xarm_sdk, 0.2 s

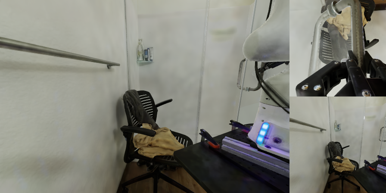R 398 225 394, -58 48 -65, -63 -78 -1, 20. Camera -574 -150 406, 40 89 -21, 91 -41 -3
arm.set_servo_cartesian([398.2, 225.1, 394.0, -179.4, 49.3, -38.7])
arm.set_gripper_position(196)

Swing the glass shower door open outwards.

arm.set_servo_cartesian([397.9, 220.2, 394.0, -180.5, 49.0, -39.1])
arm.set_gripper_position(382)
